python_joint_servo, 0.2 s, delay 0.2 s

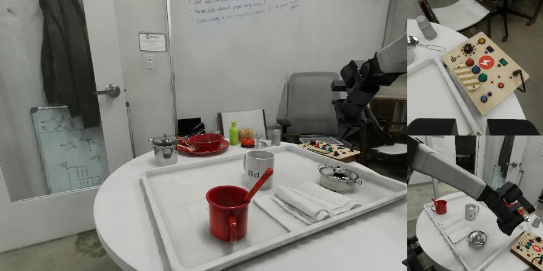R joints -29 115 85 -18 5 10, 437 -255 116, 54 -41 -74, -64 -76 -5, 5. Camera 51 482 316, 85 -46 -25, -49 -87 -3
arm.servo_j([-0.512, 2.013, 1.483, -0.306, 0.090, 0.173])
arm.gripper.move(0.005)

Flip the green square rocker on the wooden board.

arm.servo_j([-0.562, 2.203, 1.744, -0.339, 0.183, 0.301])
arm.gripper.move(0.006)
